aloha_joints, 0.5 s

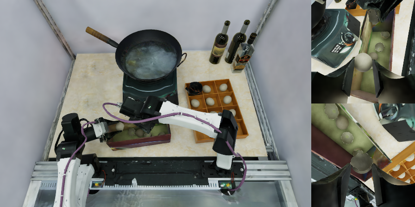R joints 70 105 100 -68 19 8, 180 32 172, 37 17 -91, 80 -55 23, 41. L joints 7 24 25 -37 68 50, 158 175 176, 40 -89 -22, -90 -35 -25, 38. Camera -154 -25 959, 48 3 -88, 0 -100 -4
[0.121, 0.424, 0.440, -0.644, 1.184, 0.866, 0.44, 1.224, 1.831, 1.751, -1.187, 0.326, 0.147, 0.47]

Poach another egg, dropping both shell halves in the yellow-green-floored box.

[0.121, 0.419, 0.438, -0.644, 1.196, 0.866, 0.31, 1.226, 1.834, 1.756, -1.205, 0.334, 0.153, 0.35]
